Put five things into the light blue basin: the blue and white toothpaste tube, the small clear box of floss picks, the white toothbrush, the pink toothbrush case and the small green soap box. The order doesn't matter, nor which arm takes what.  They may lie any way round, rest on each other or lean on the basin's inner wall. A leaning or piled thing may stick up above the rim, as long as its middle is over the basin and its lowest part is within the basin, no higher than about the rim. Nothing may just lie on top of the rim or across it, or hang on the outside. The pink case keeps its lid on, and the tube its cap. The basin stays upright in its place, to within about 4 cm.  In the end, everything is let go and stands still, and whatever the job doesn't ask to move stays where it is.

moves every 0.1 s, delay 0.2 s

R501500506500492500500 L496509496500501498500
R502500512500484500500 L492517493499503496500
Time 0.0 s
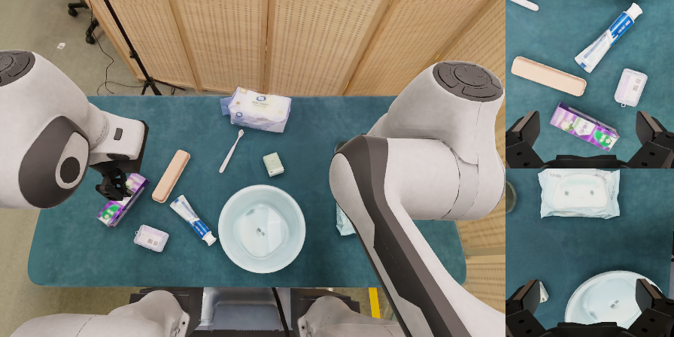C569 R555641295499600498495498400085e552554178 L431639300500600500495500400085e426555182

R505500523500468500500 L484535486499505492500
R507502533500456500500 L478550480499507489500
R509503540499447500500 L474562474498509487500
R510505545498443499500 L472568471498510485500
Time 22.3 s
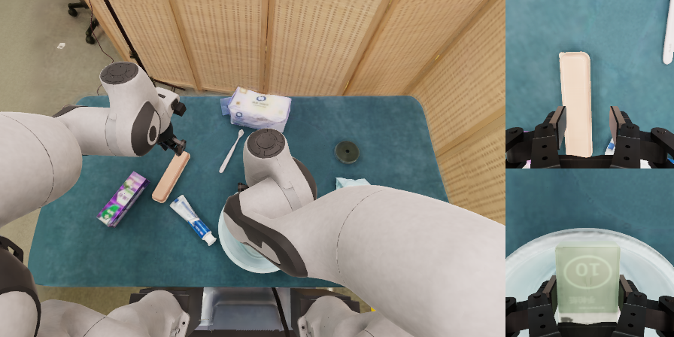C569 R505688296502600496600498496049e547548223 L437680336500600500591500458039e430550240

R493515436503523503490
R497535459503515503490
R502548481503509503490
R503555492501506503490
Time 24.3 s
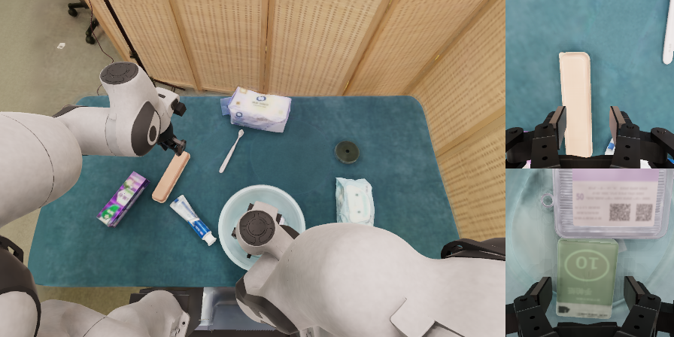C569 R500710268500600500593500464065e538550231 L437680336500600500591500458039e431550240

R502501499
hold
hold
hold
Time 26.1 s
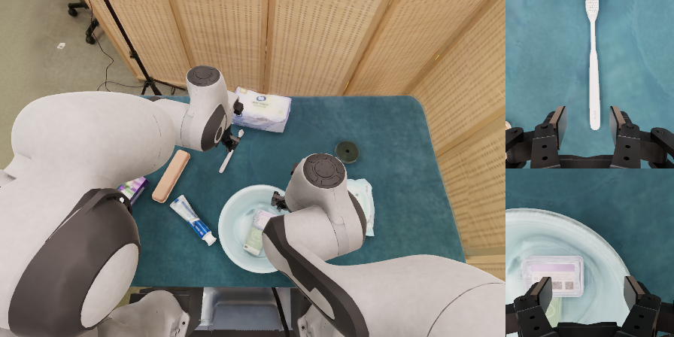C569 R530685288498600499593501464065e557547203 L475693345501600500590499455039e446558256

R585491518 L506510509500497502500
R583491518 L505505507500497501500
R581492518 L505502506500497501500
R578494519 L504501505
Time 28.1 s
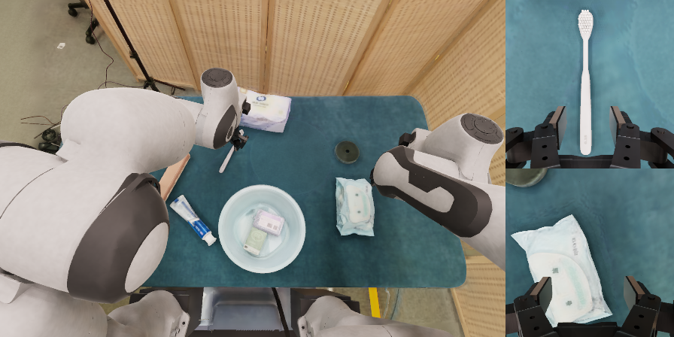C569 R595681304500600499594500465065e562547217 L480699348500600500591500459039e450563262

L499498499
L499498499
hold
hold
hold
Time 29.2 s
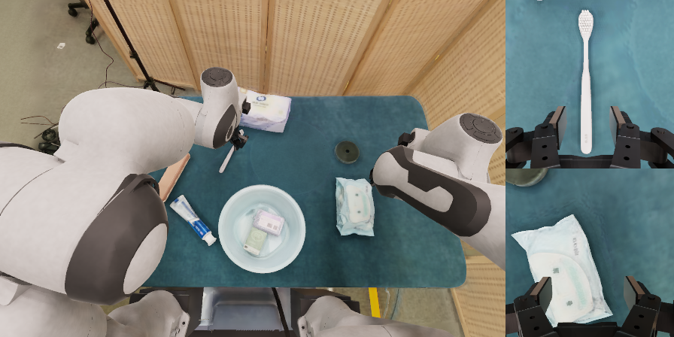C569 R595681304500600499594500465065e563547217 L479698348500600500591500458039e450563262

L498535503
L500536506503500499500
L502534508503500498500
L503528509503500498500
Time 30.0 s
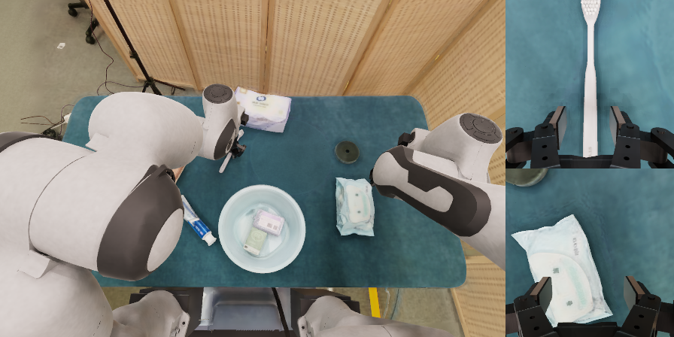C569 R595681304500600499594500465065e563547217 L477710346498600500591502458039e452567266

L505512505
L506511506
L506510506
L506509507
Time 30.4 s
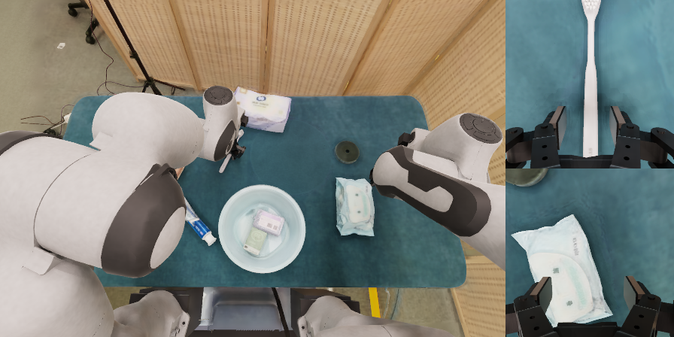C569 R595681304500600499594500465065e563547217 L477712345498600499591502458039e453568267

L506509507
L506509507501500497500
L505508506
L503506506
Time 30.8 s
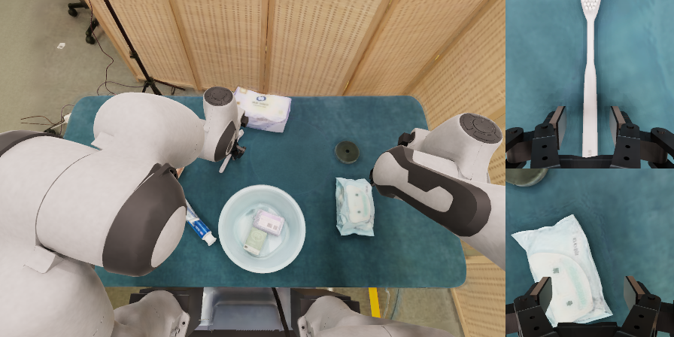C569 R595681304500600499594500465065e563547217 L477712346498600500591502459039e453568267

L502503505
L501501504
L501501502
hold
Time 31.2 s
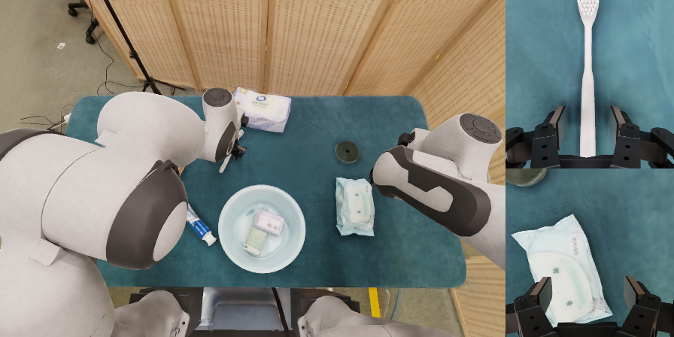C569 R595681304500600499594500465065e563547217 L478714347500600500591500459039e453569269

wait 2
L501500500
L501498500
L501498500
hold
L500498499500500500460
L500498499500500500460
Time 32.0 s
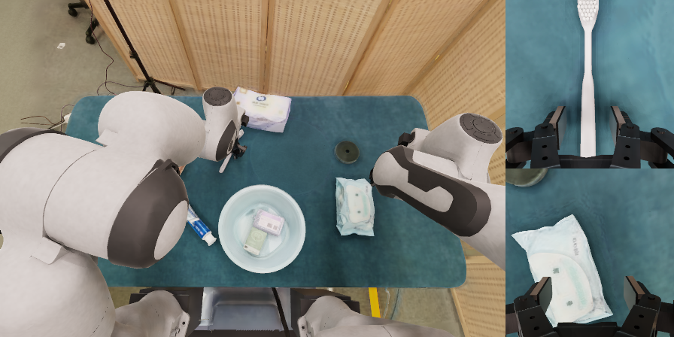C569 R595681304500600499594500465065e563547217 L478714347500600500591500458039e453570269

L500499498500500500463
L502500496499500501472
L502500496499500501480
L501501496499500501489
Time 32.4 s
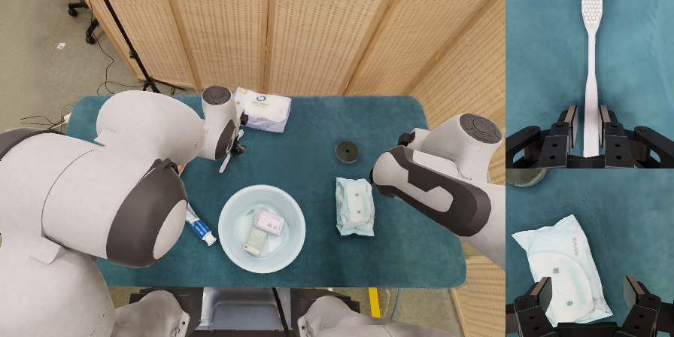C569 R595681304500600499594500465065e563547217 L478713348500600501591500458015e453570269

L500493496499500501490
L500485496499500501490
L500468493
L501451490
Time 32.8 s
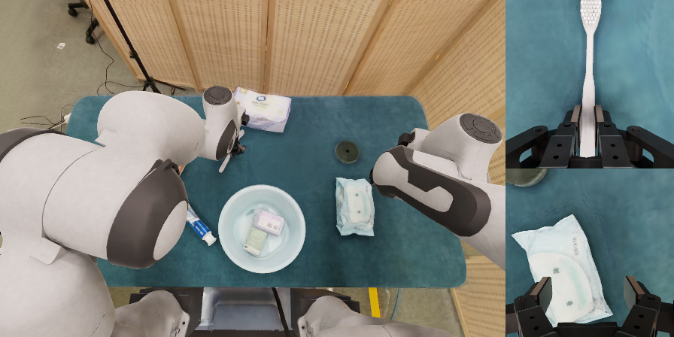C569 R595681304500600499594500465065e563547217 L479713348501600501591500458010e453569269

L503437481
L504430471
L501439467
L498451466
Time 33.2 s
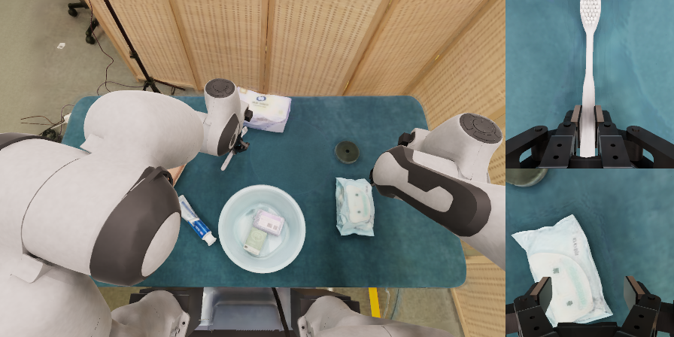C569 R595681304500600499594500465065e563547217 L482704347501600500590499457010e451565264

L492469474500498502491
L488482482500497502491
L487490488500497503491
L487493491500497503491
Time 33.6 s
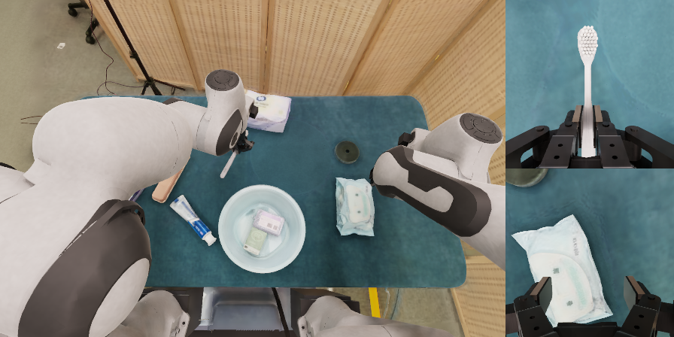C569 R595681304500600499594500465065e563547217 L485692341502600500590498456009e448558255

L489493493500498503491
L490492494500498503491
L492492495
L495493495
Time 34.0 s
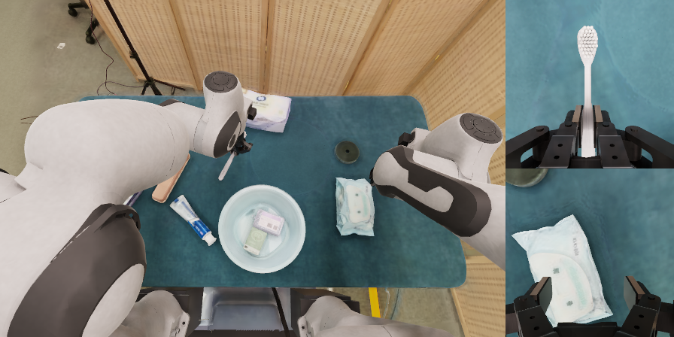C569 R595681304500600499594500465065e563547217 L484692339501600500590499457009e447557253

L497495497
L499498498
hold
hold
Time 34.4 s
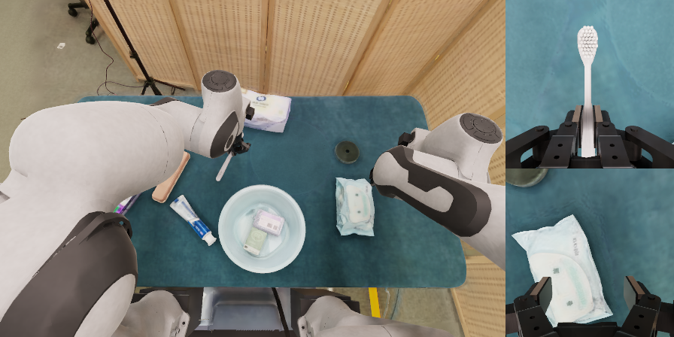C569 R595681304500600499594500465065e563547217 L482689338500600500591500458009e446556251

L501502501
L501502502
L501502502
L501502502
L501502502
L501502502
L501502502
L506498491500497500491
L512494480500495500491
L523488458500490500491
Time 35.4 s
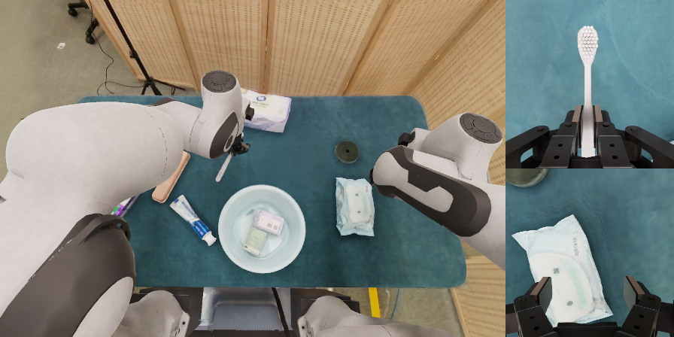C569 R595681304500600499594500465065e562547217 L482689337500600500591500459009e446556251

L531482439501486499491
L537480423501483499491
L539480415501481498491
L538485412502481498491
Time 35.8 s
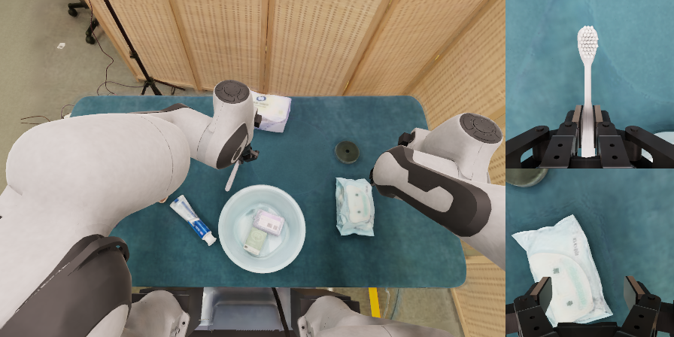C569 R595681304500600499594500465065e562547217 L489689328498600499595501468009e446554246

L536490413502480498491
L534494416503481499491
L534497420503482498491
L531507430503483498491
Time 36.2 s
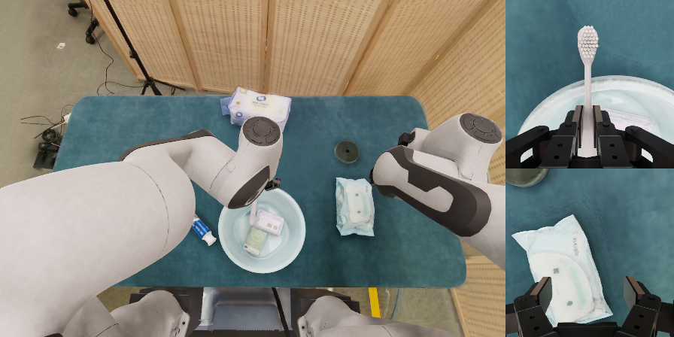C569 R595681304500600499594500465065e562547217 L503686302498600498599502488009e444550235

L529515439503483497491
L520529462503488496491
L513540482503492496491
L506543497502496496491
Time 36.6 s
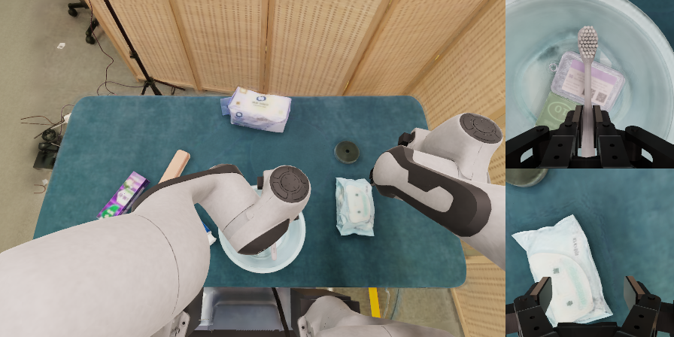C569 R595681304500600499594500465065e562547217 L513688280498600499600502504009e444549229

L503543503501498497491
L502536504
L501529504
L500520504
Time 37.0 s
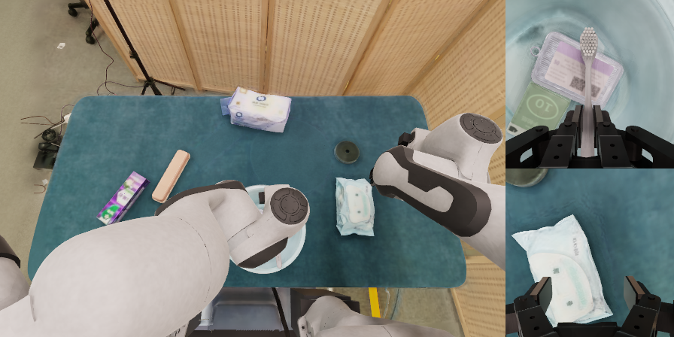C569 R595681304500600499594500465065e562547217 L515698276501600500600499508009e449551232

L498517501500498500490
L496516498499498502518
L495516496498498502518
L495516496498499502518
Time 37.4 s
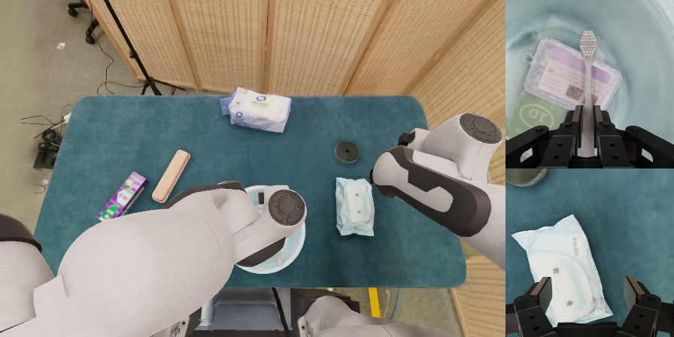C569 R595681304500600499594500465065e562547217 L515701277502600502600498508009e452552235

L496513497498499501511
L500506500
L503501502
L504499503
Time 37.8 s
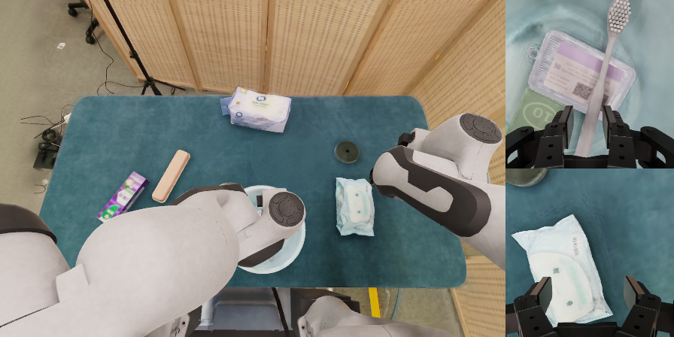C569 R595681304500600499594500465065e562547217 L513705275499600500600501509027e454553237

L504499503
L503499503
L502500502
L501500502
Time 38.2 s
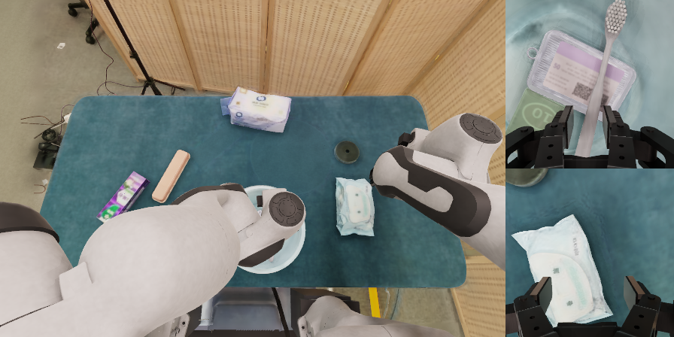C569 R595681304500600499594500465065e562547217 L514705276499600500600501509027e454553237

hold
hold
L501501498
L501501498
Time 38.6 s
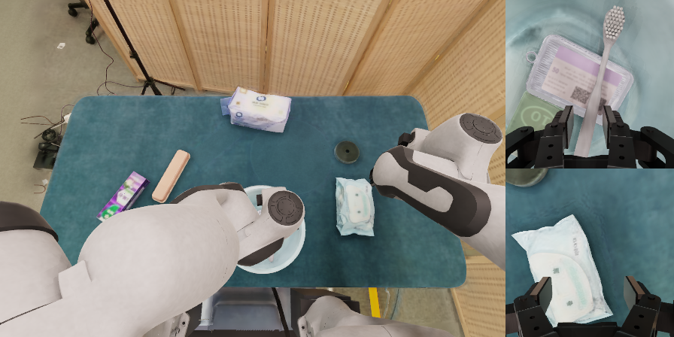C569 R595681304500600499594500465065e562547217 L514704277500600500600500510027e454553237

hold
hold
hold
hold
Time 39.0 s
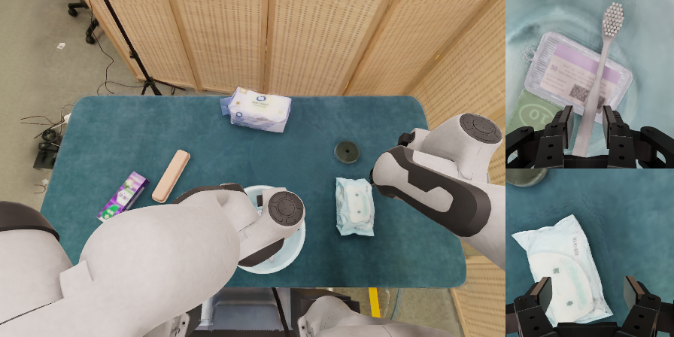C569 R595681304500600499594500465065e562547217 L514705276500600500600500510027e454553237

hold
L498487501
L497475501
L480458504498496499500
L461445506496492499500
L436448509494486498511
L416457510493482497511
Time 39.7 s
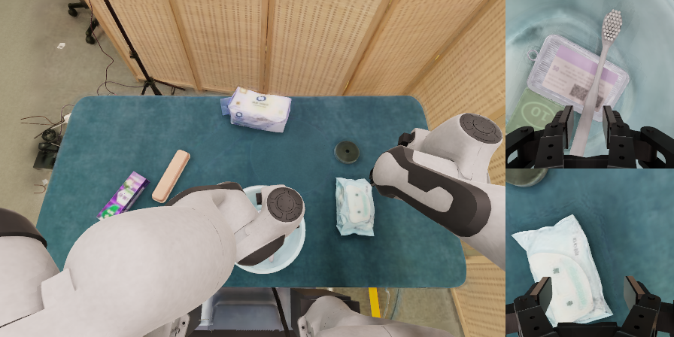C569 R595681304500600499594500465065e562547217 L514700277501600498599499514027e450552234

L404470508492480497515
L401479505491479496507
L404485503490479495511
L409487502490480495506
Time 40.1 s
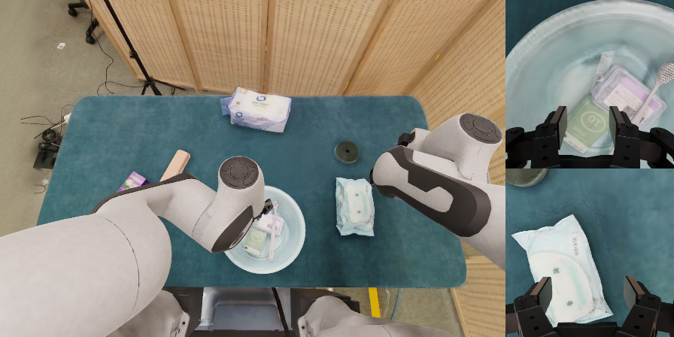C569 R595681304500600499594500465065e562547217 L492690284505600492594498534041e436547225

L414493501490479494511
L419499500489477494508
L437514495491481494508
L456527491492486495500
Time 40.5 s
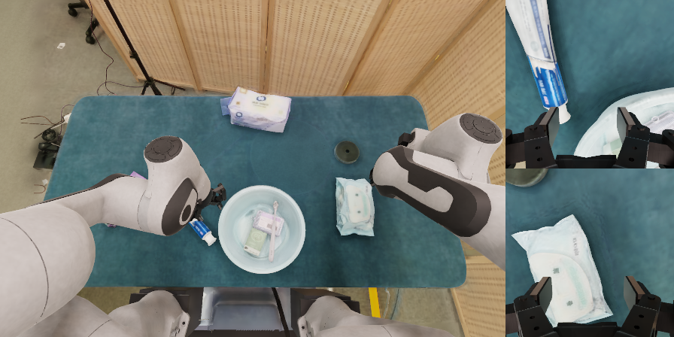C569 R595681304500600499594500465065e562547217 L464688289511598485583499556054e426547219

L479531488495493497500
L494531489497498499500
L500522493
L502513495
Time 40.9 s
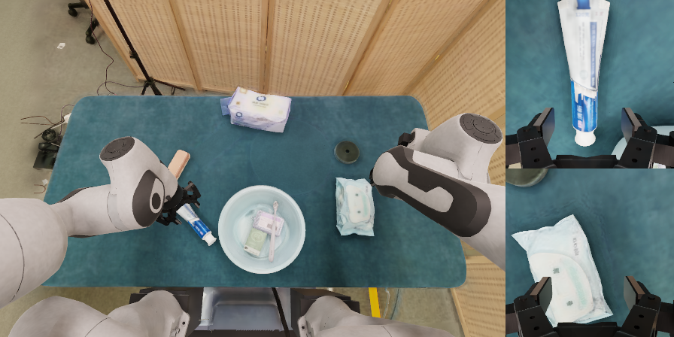C569 R595681304500600499594500465065e562547217 L449694288519596481572499569060e425547222

L503505497
L503501499
L503499500
L503499500
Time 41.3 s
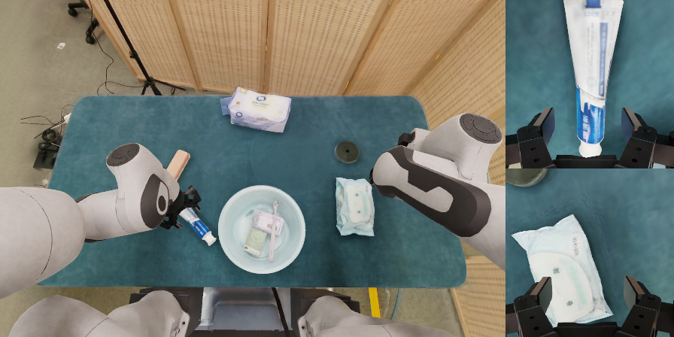C569 R595681304500600499594500465065e562547217 L449699287518596480572501569060e427547227

L503499500
L502499500
hold
hold
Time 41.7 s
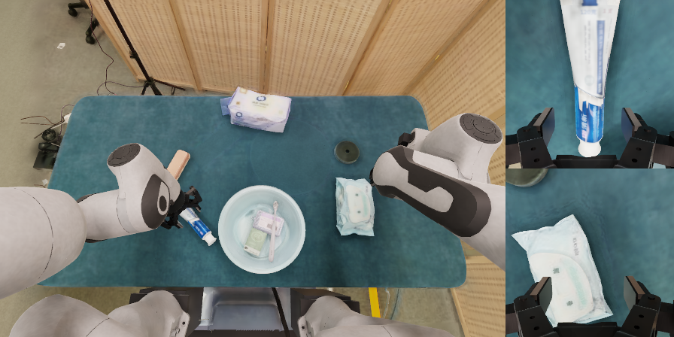C569 R595681304500600499594500465065e562547217 L450699287518596480573500568060e427547227

hold
hold
L503508498
L505518497
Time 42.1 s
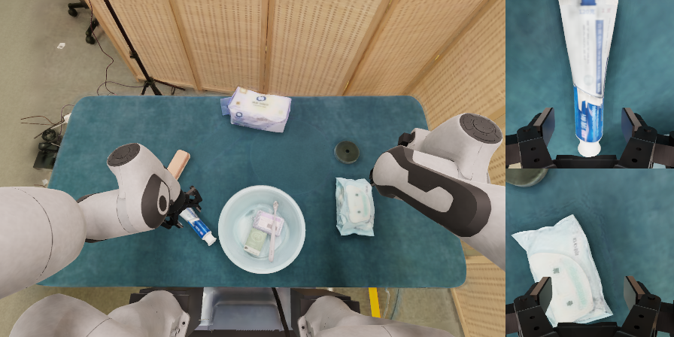C569 R595681304500600499594500465065e562547217 L450699287519596480573500568060e427547228

L506527496501500500500
L504535493
L502535493
L501533493499501503500
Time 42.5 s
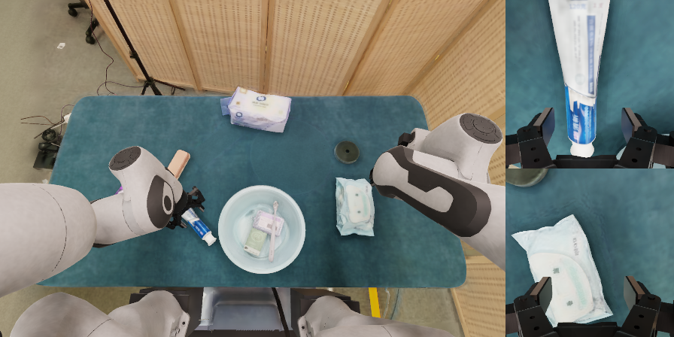C569 R595681304500600499594500465065e562547217 L452702287522596482572497569060e429548231

L501525496499501503500
L502519499
L502513498
L501509497498501502500
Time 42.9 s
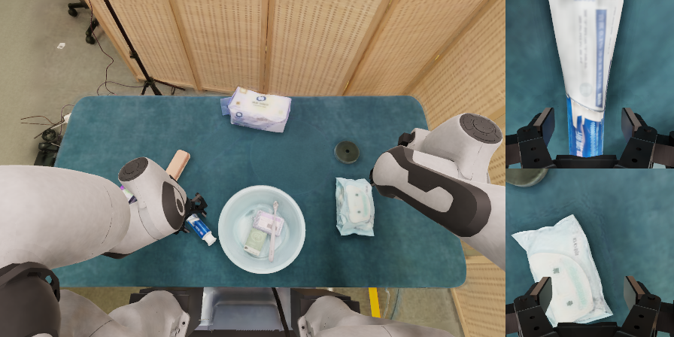C569 R595681304500600499594500465065e562547217 L452710285521596482572498569060e436550239

L501506497
L501504498
L502503498
L502503498
